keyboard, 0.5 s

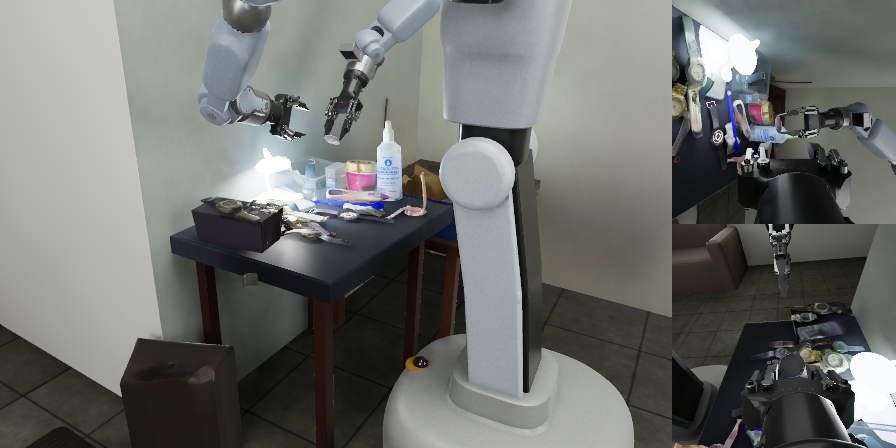R -7 377 1457, -33 70 -63, -85 8 53, 44. L -75 310 1332, 49 35 80, 16 -94 30, 56. Camera 592, 0 40 92, 100 0 0

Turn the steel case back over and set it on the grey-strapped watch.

R> d3 r50 s7 k11 e1 j5 x2 L> d29 r25 w33 i17 q1 l11
